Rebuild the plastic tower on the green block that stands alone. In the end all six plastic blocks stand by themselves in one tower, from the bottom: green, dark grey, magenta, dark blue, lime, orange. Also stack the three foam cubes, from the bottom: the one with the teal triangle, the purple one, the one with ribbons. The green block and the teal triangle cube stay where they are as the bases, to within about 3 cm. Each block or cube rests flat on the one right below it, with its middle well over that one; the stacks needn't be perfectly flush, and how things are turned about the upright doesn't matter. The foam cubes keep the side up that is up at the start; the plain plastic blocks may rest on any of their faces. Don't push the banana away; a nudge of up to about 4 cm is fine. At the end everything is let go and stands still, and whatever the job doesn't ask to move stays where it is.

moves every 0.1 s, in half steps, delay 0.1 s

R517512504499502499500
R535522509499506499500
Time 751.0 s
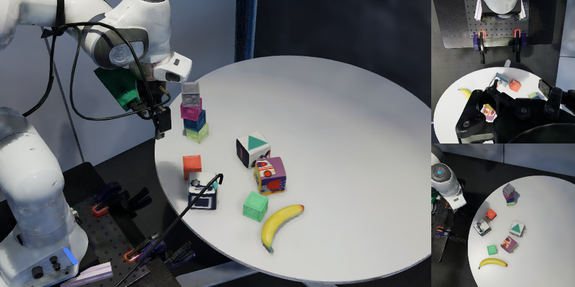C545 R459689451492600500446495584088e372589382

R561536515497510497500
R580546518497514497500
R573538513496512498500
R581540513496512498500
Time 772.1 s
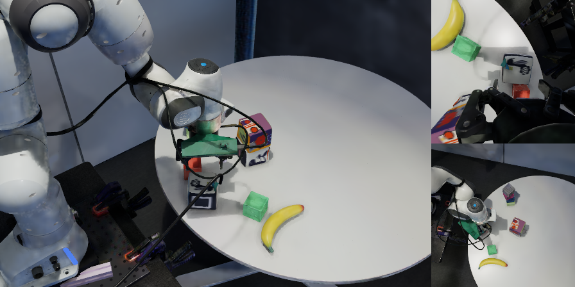C545 R490737460500600500400500495088e427585418

R495524486
R495524486
R495524486
R495524486
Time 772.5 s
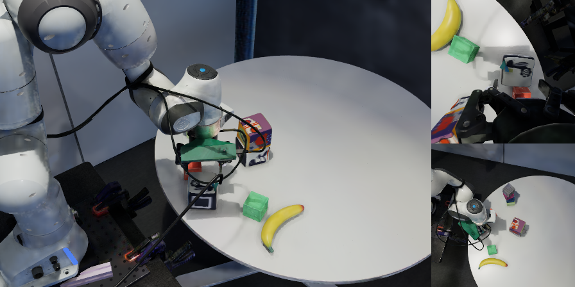C545 R490741460500600501400500495088e429586419

R494522487
R494516487
R495510488
R495504488
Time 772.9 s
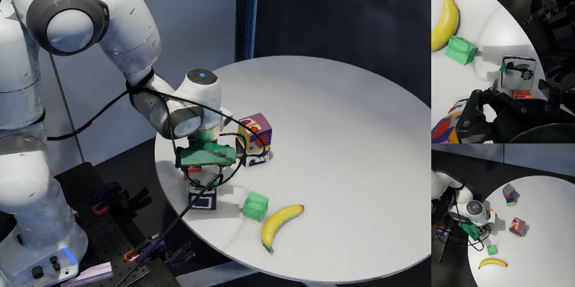C545 R490743459500600501400500495088e432587419

R496502490
R496500490
R496500490
R495500491
R495500491
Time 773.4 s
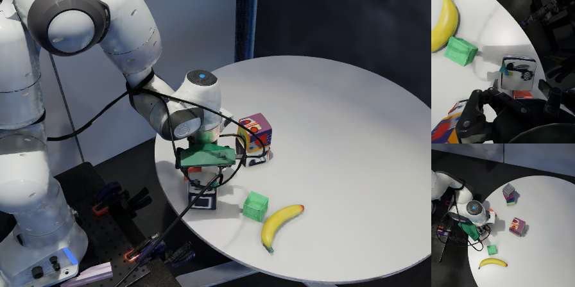C545 R490744459500600501400500496088e432588419

R498498494
R499498496
R500496497
R501496499
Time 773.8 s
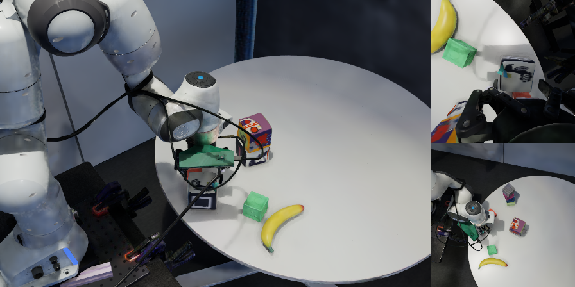C545 R489744458500600501400500496088e432588419

R501496499
R500496500
R500496500
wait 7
R497510500
R494520500
R496534501
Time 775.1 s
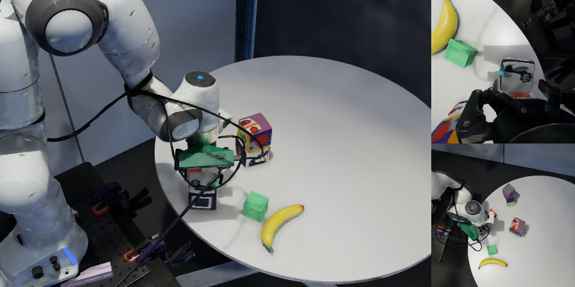C545 R489744458500600501400500496088e432588419

R499548501
R503556503
R504562504
R504558507
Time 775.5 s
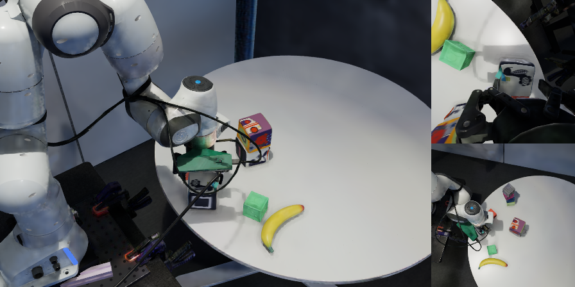C545 R488748457501600500400501496088e434589420

R506554510
R509540510
R511530512
R512522511
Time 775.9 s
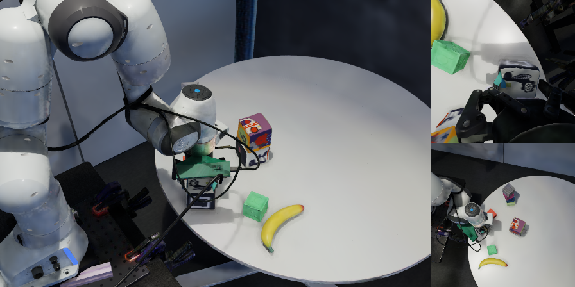C545 R487753456500600501400500496088e439591421

R512518511
R512516508
R512516508
R509516508499500501460
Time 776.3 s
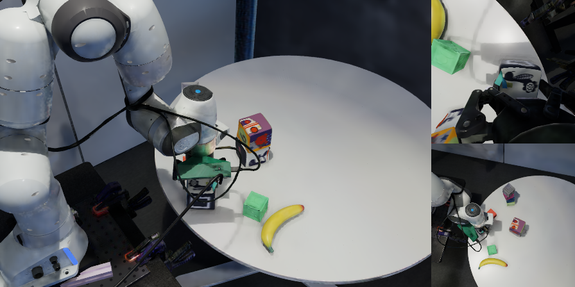C545 R488753457500600501400500496088e440592422

R505514506499500501460
R503506503500500500460
R500500500500500500460
R499494499500500500460
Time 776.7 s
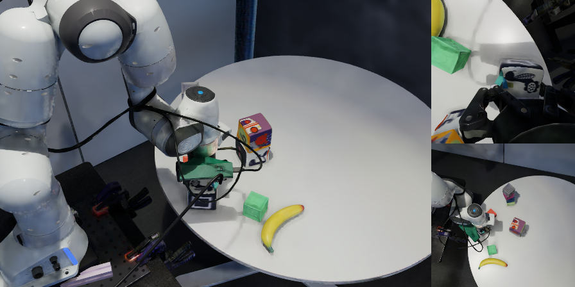C545 R489755458500600500400500496073e442593423

R499490499500500500460
R488478492500500500460
R475468484
R467442481500496500490
R459416478500494500490
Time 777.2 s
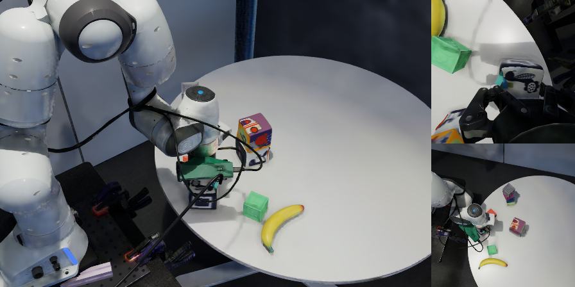C545 R489755458500600501400500496073e440593423

R474384486499490501490
R489360494499486501490
R512344511497482500490
R528342526497480500490
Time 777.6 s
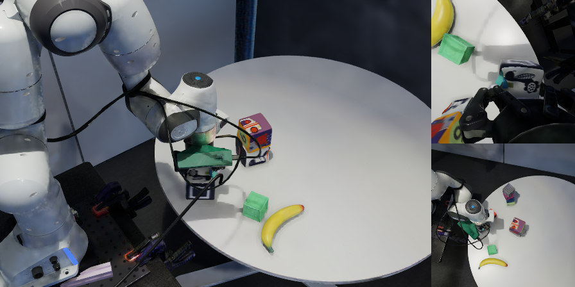C545 R488743460500600501400500492073e431587419

R540346542499480501490
R545354554500480503490
R548368567501480504490
R550380578501480504490
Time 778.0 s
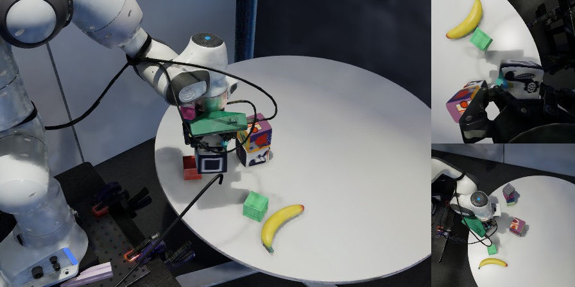C545 R496721466502600500401502484073e418583416

R549408579502480506490
R548434575501482507490
R550456571499482508490
R535480552499486508490
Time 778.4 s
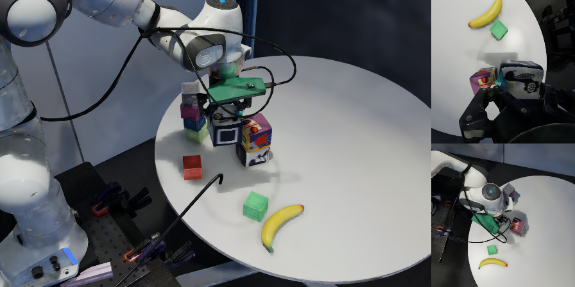C545 R506707478504600501403504477073e419583417

R544496549499486508490
R551506551498484507490
R559508557498482507490
R545506548498486507490
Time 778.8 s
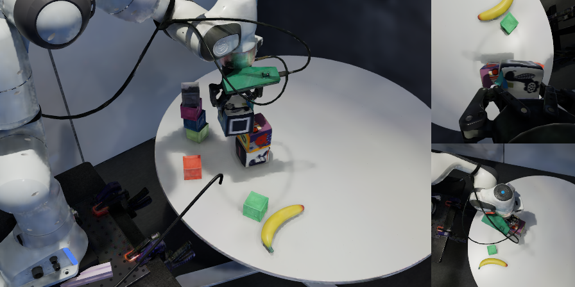C545 R514706485503600501404503472073e427586420

R544512547498486507490
R540514539498486507490
R537514536500486506490
R532512533500488506490
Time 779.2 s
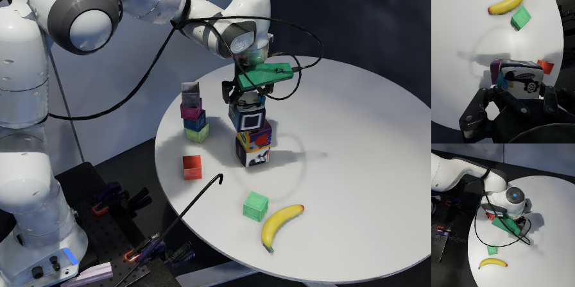C545 R521709492502600501405502468073e436591424

R524508524500488506490
R516508518497490505490
R509506513497492505490
R505506509498492504490
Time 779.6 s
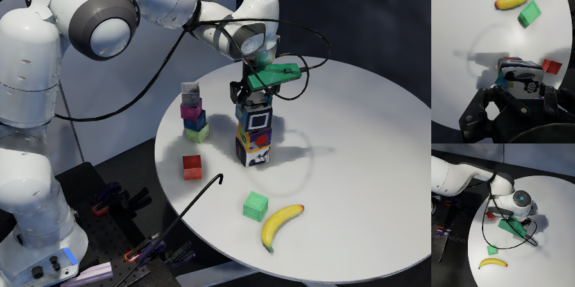C545 R526712496502600501406502466073e442594426

R504504507498494504490
R502504506498494504490
R502504506498494504490
R502502506500494503490
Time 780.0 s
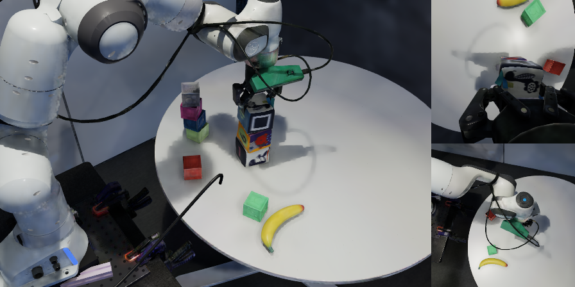C545 R528715497501600501406501465073e444596428

R501498504500494503490
R497494503
R496492501
R494490500
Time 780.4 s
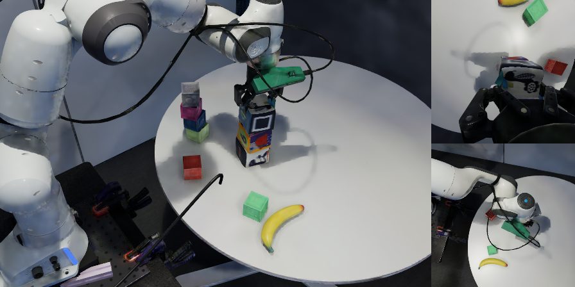C545 R529716498501600501406501465073e446598428

R494490500
R494490500
R494492500
R493492498
R493494498
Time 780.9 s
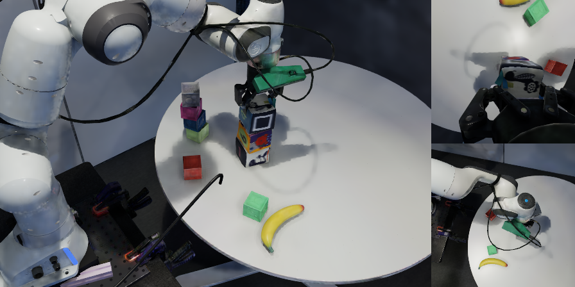C545 R529716498501600501407501463073e446598428

R493494498
R494496500
R494496500
R494496500
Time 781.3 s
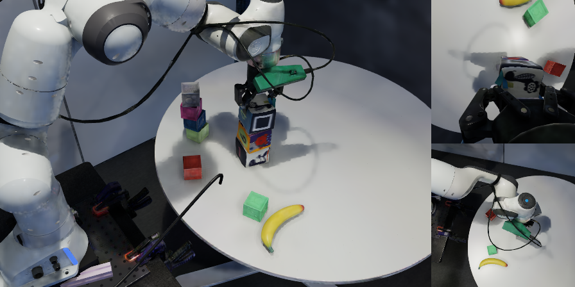C545 R529715497500600500407500462073e446598428

R496496501
R496496501
R496496501
R497498500
hold
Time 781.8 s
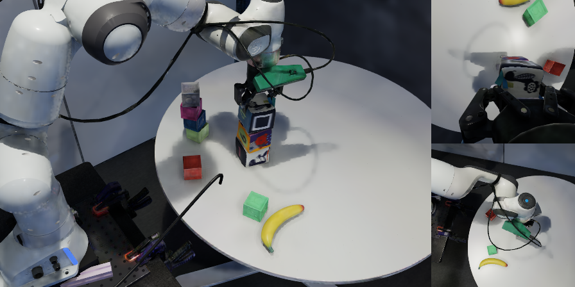C545 R528715498500600500407500463073e445597428

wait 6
R499506501
R498510504
R498510504500500500515
R500508506500500500515
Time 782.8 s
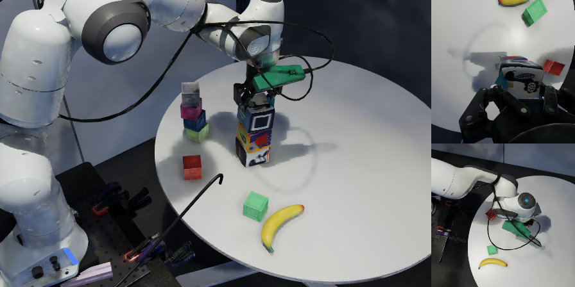C545 R528715498499600500407500463073e445597428

R501504504500502500515
R504502504500502500510
R503482503
R500462500
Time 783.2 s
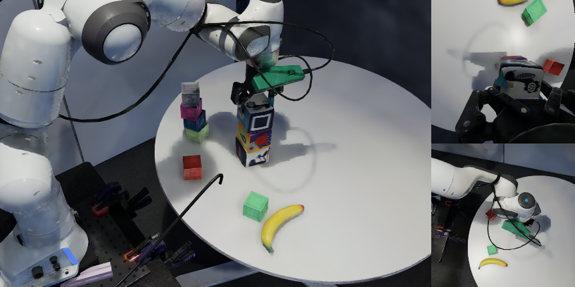C545 R527715498499600500407499463088e445597428

R494434500
R493412498
R471416512500504497500
R450430525500510497500
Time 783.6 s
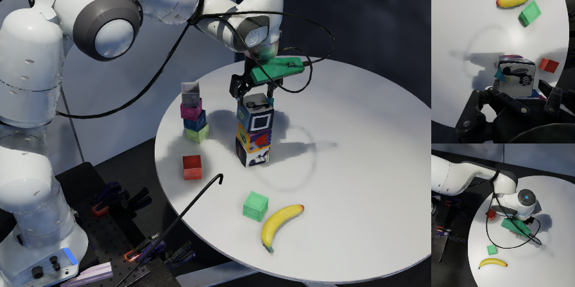C545 R526707498499600500407499463088e442595427

R441452530500512500500
R427478535499518499500
R423492539499520499500
R420500542499522499500
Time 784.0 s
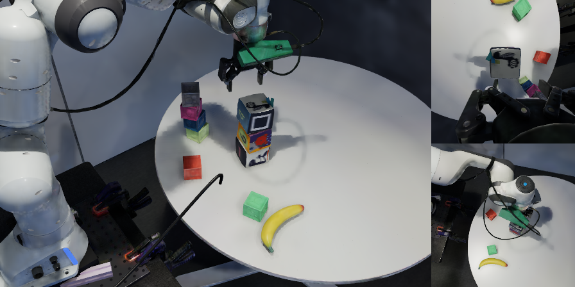C545 R517699503499600501406500467088e435591426

R418506546499522499500
R421510546500522497500
R423514546500522497500
R426520547502524496500
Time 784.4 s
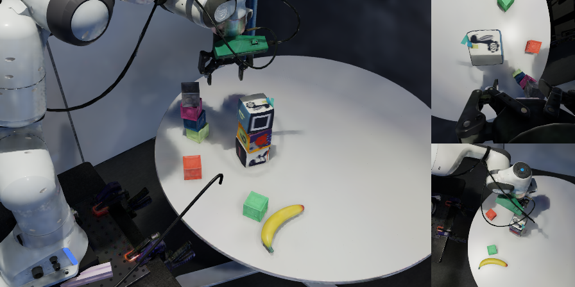C545 R503700510498600499403498475088e430589427

R428524548503524495500
R429528547503524495500
R453520534503518495500
R461520532503516495500
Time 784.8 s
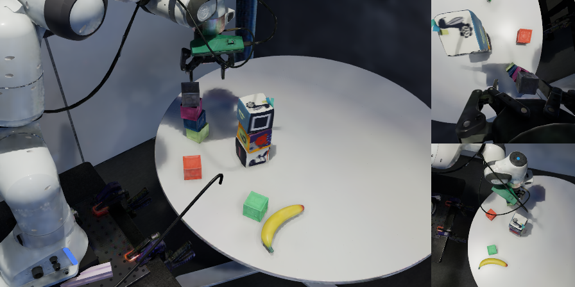C545 R491703516498600499401498483088e427588429

R469520528503516495500
R470520529503516495500
R471520528503514495500
R482516524503512495500
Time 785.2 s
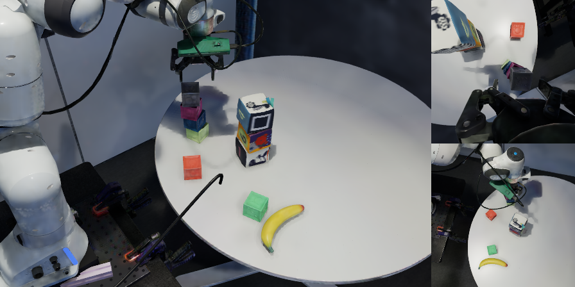C545 R484706519498600499401498489088e426588430

R490518522503508495500
R497520518503506495500
R500520518503506495500
R500522518502506496500
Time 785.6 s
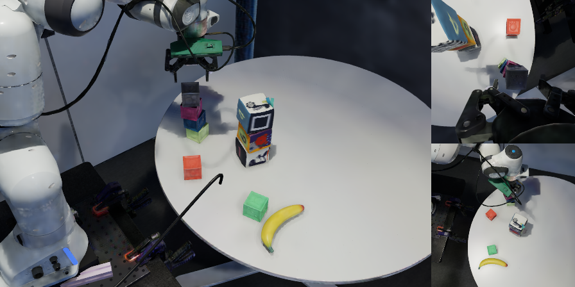C545 R481708521498600499400498491088e426588430

R502524520502504496500
R503526521503504495500
R504526523503504495500
R507522520503504495500
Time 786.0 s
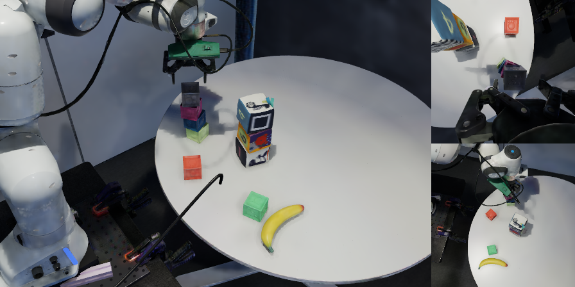C545 R479710521497600500400497492088e426588431

R509516519500504494500
R512512519500504494500
R513510518500504494500
R515510516500502494500
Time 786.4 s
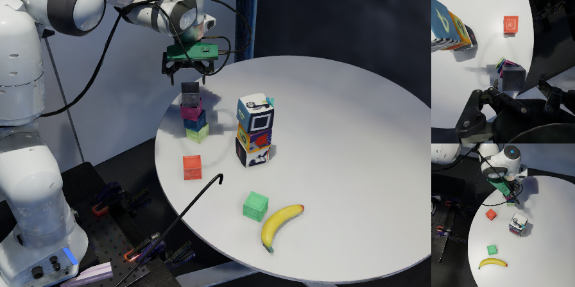C545 R478711521497600500400497492088e426589431

R515510516500502494500
R513510518
R510506515
R508504512
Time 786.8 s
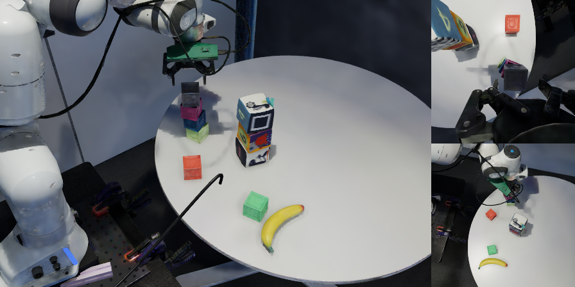C545 R479712522499600500400499493088e427589432

R505500506
R504498502
hold
R500498497
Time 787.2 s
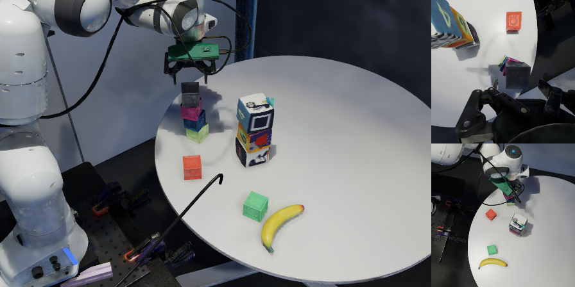C545 R480713524500600500400500493088e428590433

R499498496
R499498496
R499498496
R499498496
R499498496
R499498496
R499498496
R497498497
R497498497
R497498497
R499498496
R499498496
R496512493
R494524490500498500500
R494536490
R496546496
R499546501
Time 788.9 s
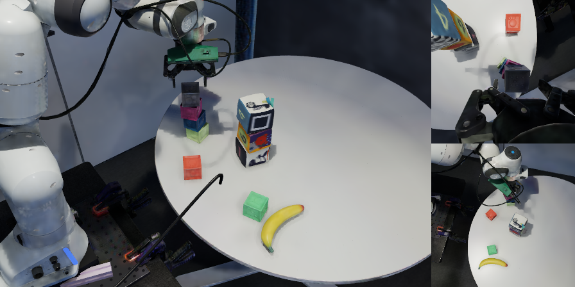C545 R479715522499600499400499493088e428590433

R501546507
R502536509
R502526511
R503516513
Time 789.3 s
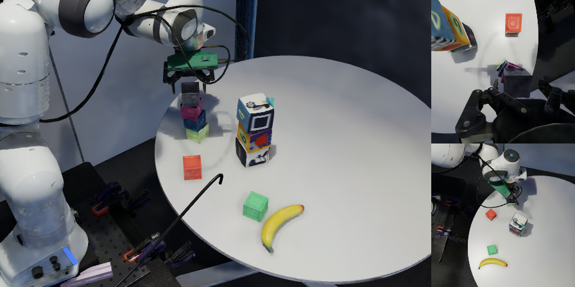C545 R479719521499600498400499492088e429591434

R503512513
R503512513504500499460
R505512512504500499460
R502512509503500500460
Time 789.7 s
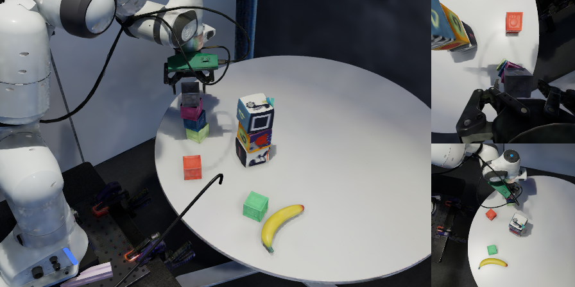C545 R479720522500600499400500492081e430591434

R501510504501500499460
R500504503500502500460
R501496501500502500460
R500492500500500500460
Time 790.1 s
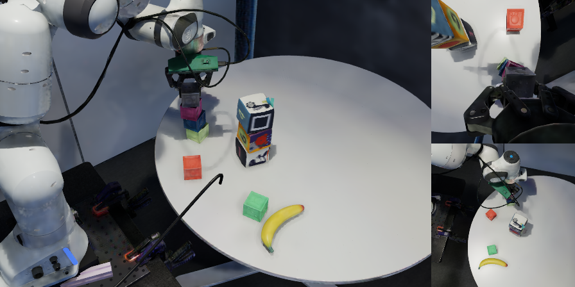C545 R479722523500600500400500492054e430592435

R500488500500500500460
R494476490500500500460
R487466479
R490452453500504500490
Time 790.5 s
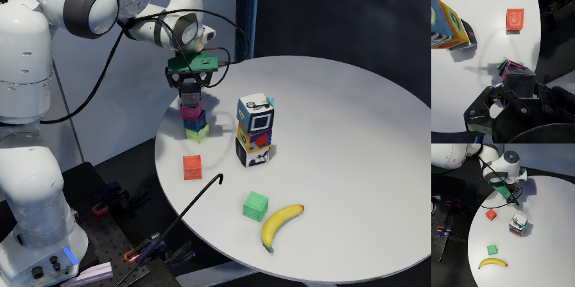C545 R479721523500600500400500492054e430592434

R492442427500510500490
R506444407499514501490
R519450392500516503490
R522460395500514503490
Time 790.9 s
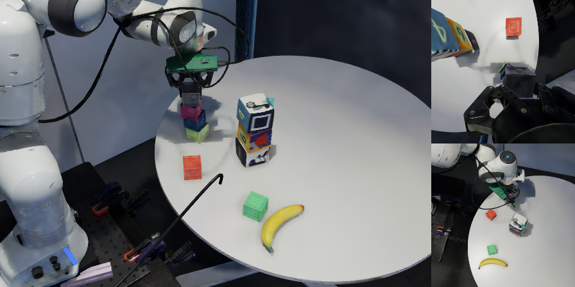C545 R481717516501600501400501497054e426589430

R527470398500512503490
R530476401500512503490
R533480404501512504490
R521482428501510504490
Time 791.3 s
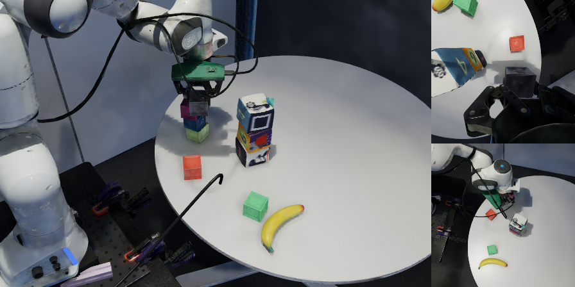C545 R488714502502600499400502506054e422586425

R524486428501510504490
R526488426503510503490
R529490418504512504490
R521490433504508504490
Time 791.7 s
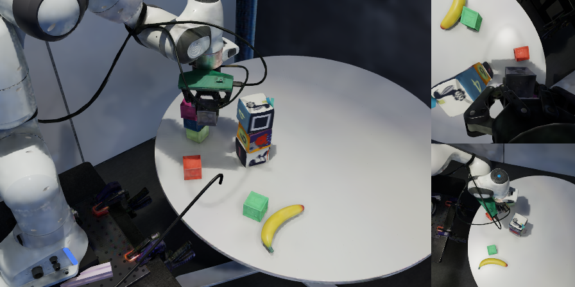C545 R494714492501600499401502513054e422585422

R523496432504508502490
R523502429504510502490
R526508421504512502490
R518504436504508502490
